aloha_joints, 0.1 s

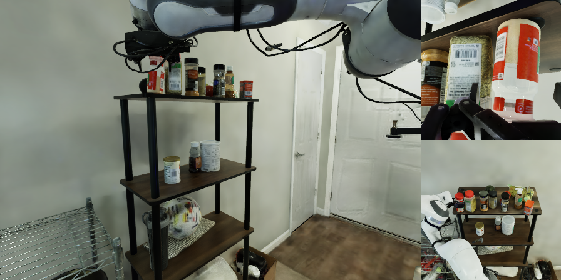R joints 9 24 31 -61 -64 107 70, 753 237 427, 72 -40 -57, 48 88 -1, 85. Camera 122 549 308, 75 -65 -16, -65 -76 0
[0.160, 0.419, 0.541, -1.064, -1.121, 1.859, 1.220, 0.97]

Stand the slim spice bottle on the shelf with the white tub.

[0.149, 0.404, 0.531, -1.090, -1.099, 1.890, 1.221, 0.50]
